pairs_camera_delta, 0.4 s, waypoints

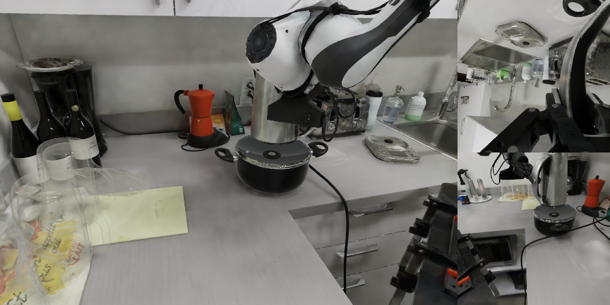R 254 -139 733, 60 15 79, -76 -22 62, 27. Camera 509, 2 -88 -47

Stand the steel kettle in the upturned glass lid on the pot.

position x=+1 y=+32 z=+17 rotation rx=-0.2 ry=+0.0 rz=+0.2 grip=-26
